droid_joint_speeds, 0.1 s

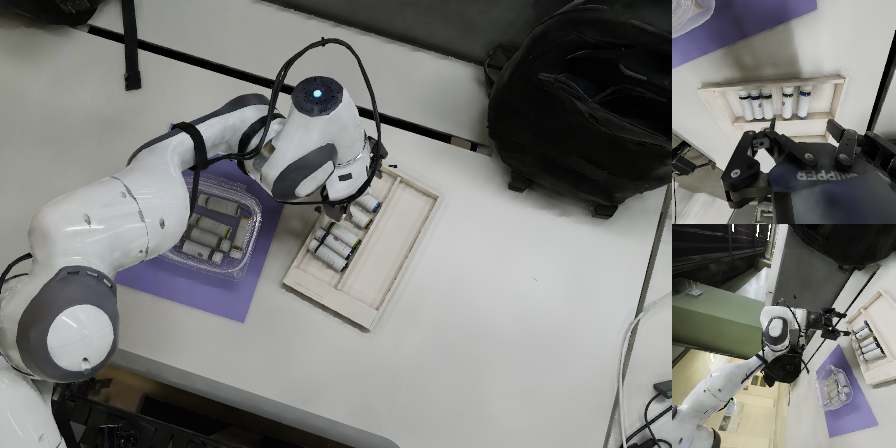R joints 32 65 -52 -91 41 127 77, 644 -175 75, -12 -24 -96, 95 -32 -4, 87. Camera 353 -221 1334, 18 6 -98, 29 -96 -1

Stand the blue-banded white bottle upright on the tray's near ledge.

[-0.01, 0.00, 0.00, 0.01, 0.03, -0.03, 0.00, 0.01]
